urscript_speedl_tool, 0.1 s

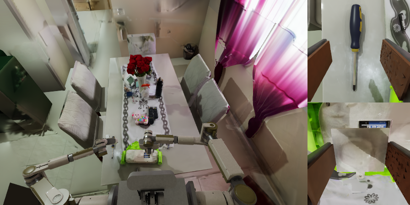R -33 1182 480, 0 100 0, -100 0 0, 53. L -360 1173 548, -5 91 41, 99 0 13, 53. Camera 1302, 0 77 64, 100 0 0

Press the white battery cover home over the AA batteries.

speedl(in_tool([0.026, 0.050, -0.013, 0.00, 0.00, 0.00]), a=5) # right
rq_move(126) # right
speedl(in_tool([0.000, 0.000, 0.000, 0.00, 0.00, 0.00]), a=5) # left
rq_move(97) # left
